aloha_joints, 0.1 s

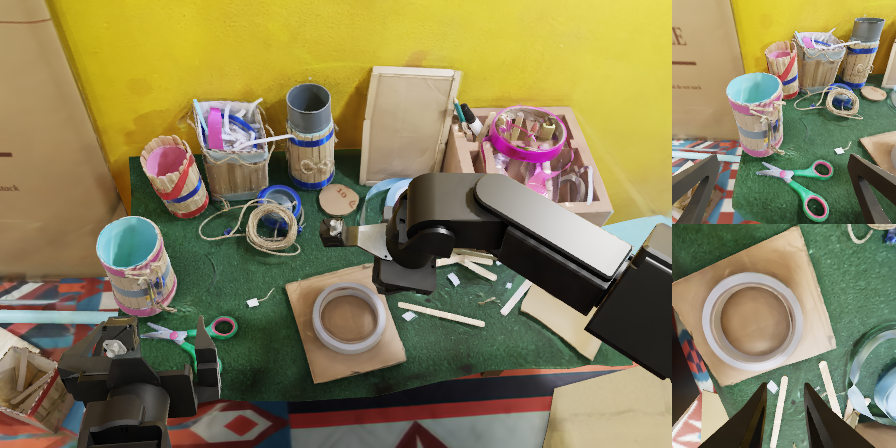R joints -62 16 73 -62 -56 36 72, 514 -43 78, 6 16 -99, 98 -18 3, 28. L joints -2 -5 2 114 5 0 -42, 439 232 138, 93 0 -35, -1 -100 -1, 99. Camera 184 93 738, 53 -10 -84, -10 -99 6
[-0.043, -0.095, 0.035, 1.982, 0.091, -0.001, -0.734, 0.99, -1.077, 0.285, 1.280, -1.085, -0.979, 0.629, 1.255, 0.28]

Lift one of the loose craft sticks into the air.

[-0.043, -0.095, 0.035, 1.982, 0.091, -0.001, -0.734, 0.99, -1.172, 0.263, 1.354, -0.861, -0.942, 0.891, 1.185, 0.28]
